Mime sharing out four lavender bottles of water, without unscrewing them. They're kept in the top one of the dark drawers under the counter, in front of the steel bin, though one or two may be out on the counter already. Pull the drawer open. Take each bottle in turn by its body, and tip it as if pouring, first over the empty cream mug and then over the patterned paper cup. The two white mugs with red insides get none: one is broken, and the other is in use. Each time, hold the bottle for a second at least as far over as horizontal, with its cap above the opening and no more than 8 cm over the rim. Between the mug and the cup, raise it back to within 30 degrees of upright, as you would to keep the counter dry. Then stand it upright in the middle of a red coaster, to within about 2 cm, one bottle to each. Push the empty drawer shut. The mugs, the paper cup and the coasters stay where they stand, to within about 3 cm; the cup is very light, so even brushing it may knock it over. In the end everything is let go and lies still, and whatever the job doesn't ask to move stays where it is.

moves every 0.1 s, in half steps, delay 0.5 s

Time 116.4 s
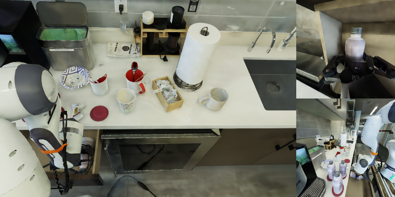C555 R433751332531595505405531497064e429583306

R503472499
R504436495
R505404489
R511372487
R513352485
R516342484
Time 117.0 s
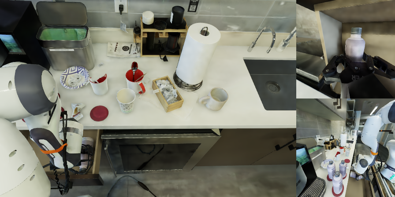C555 R433751332531595505405531497064e429582305

R518336483
R519342481
R519348481
R516368482
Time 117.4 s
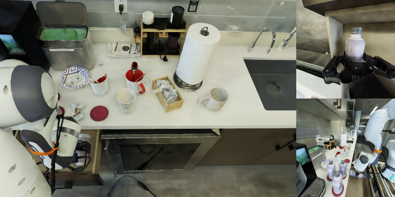C555 R431740333529596504404529498064e434573297

R514386483
R509418484
R506442487
R504468489
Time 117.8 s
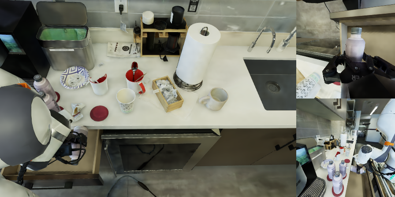C555 R432719333529596504404529498064e441561274

R503484490
R502492492
R502496494
R501494496
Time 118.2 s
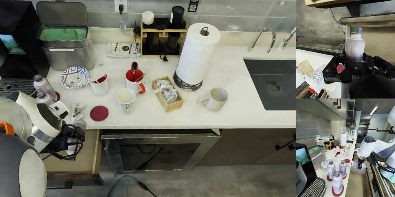C555 R433703332530595505405530498064e447557255

R500494500
R499494502
R498494506
R498496506
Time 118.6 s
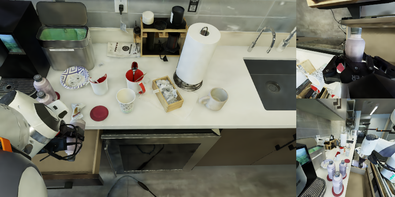C555 R433701331530595506405530498064e448556250

R498498506
hold
hold
hold
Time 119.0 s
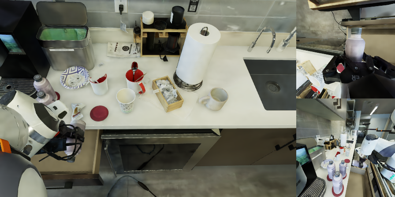C555 R434700330530595504405530498064e449556250

hold
hold
hold
hold
